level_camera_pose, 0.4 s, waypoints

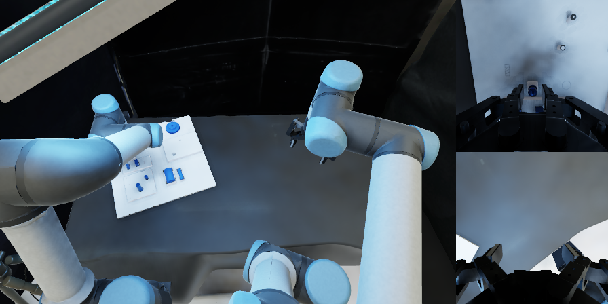R 226 668 434, -1 100 1, 80 1 -61, 85. L -399 939 610, -1 100 0, 94 1 35, 27. Camera 982, 0 84 55, 100 0 0
R557667359499600501580501439085 L400735403499600500594501535027

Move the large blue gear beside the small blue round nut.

L404725407499600500594501535027
